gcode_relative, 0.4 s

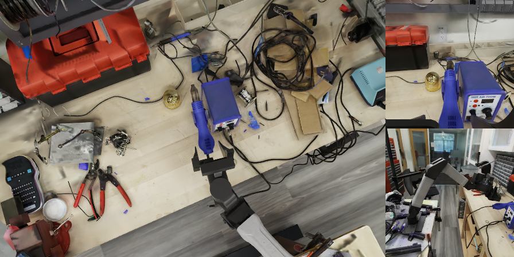R 584 95 156, 97 -16 -20, -16 -99 1, 74. Camera 443 207 1161, 21 -9 -97, -40 -92 0

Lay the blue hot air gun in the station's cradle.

M2
